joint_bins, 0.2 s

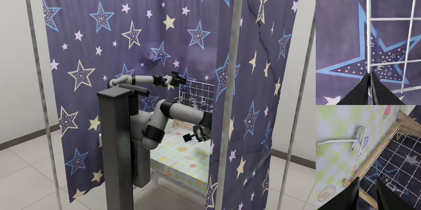R joints -53 92 -73 -132 -46 -1 -2, 451 -175 102, 69 50 -53, 19 58 79, 22. L joints 40 154 87 -98 47 28 -9, 694 87 368, 95 -23 -20, -20 4 -98, 4. Torso joints 450. Base. Camera -954 -838 857, 77 53 -34, 57 -82 0

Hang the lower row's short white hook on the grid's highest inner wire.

122 126 126 119 108 150 109 67 128 128 128 128 128 128 128 0 128 128 128 128
